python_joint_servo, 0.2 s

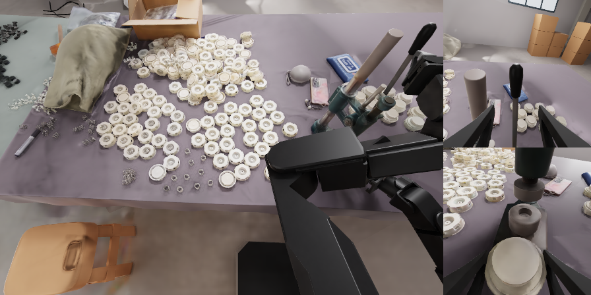R joints -5 15 20 -102 -16 9 32, 450 -86 77, 80 48 -36, 52 -85 4, 63. L joints 68 -3 -66 98 30 67 -53, 556 -64 417, 96 -26 -13, -23 -96 15, 52. Camera 191 357 699, 44 5 -90, 5 -100 -3
right.servo_j([-0.087, 0.269, 0.351, -1.775, -0.283, 0.156, 0.553])
right.gripper.move(0.063)
left.servo_j([1.191, -0.048, -1.149, 1.715, 0.525, 1.167, -0.920])
left.gripper.move(0.052)

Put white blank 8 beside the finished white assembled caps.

right.servo_j([-0.005, 0.157, 0.444, -1.830, -0.165, 0.099, 0.544])
right.gripper.move(0.022)
left.servo_j([1.187, -0.061, -1.157, 1.726, 0.521, 1.159, -0.915])
